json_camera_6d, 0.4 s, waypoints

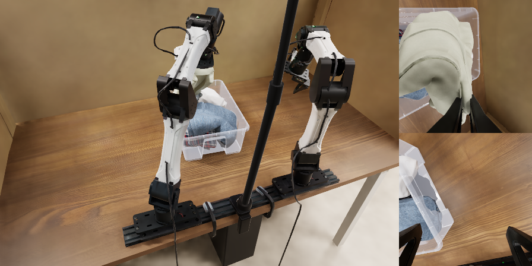R 335 -186 1165, -26 56 79, 92 39 2, 94. L 2 -257 1100, -13 23 96, -11 -97 22, 9. Camera 867, 0 -76 -65
{"right": {"position": [0.335, -0.186, 1.165], "rotation": [0.296, -0.729, 0.617, 0.920, 0.391, 0.021], "gripper": 0.094}, "left": {"position": [0.002, -0.257, 1.100], "rotation": [-0.986, 0.074, -0.152, -0.107, -0.969, 0.221], "gripper": 0.009}}

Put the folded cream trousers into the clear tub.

{"right": {"position": [0.335, -0.185, 1.166], "rotation": [0.297, -0.728, 0.617, 0.921, 0.389, 0.015], "gripper": 0.095}, "left": {"position": [0.029, -0.141, 1.104], "rotation": [-0.996, 0.083, -0.007, -0.069, -0.770, 0.634], "gripper": 0.000}}
